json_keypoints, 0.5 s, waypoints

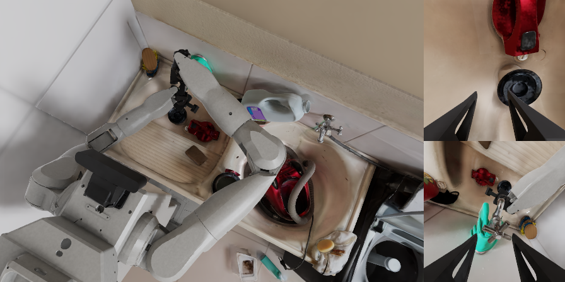R 591 86 543, 10 10 -99, -41 91 5, 64. L 607 139 158, 13 -8 -99, -99 9 -13, 57. Camera 202 -247 1549, 20 10 -97, 47 -88 0
{"right": {"points": [579.5, 74.8, 662.0, 608.1, 47.9, 541.0, 573.8, 125.0, 545.2]}, "left": {"points": [591.8, 148.2, 276.8, 569.0, 142.5, 152.9, 645.4, 135.9, 163.4]}}

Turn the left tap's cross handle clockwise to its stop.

{"right": {"points": [579.7, 78.1, 648.5, 608.9, 50.9, 527.6, 574.7, 128.5, 531.7]}, "left": {"points": [592.5, 148.8, 276.1, 568.7, 143.0, 152.4, 645.6, 136.7, 162.4]}}
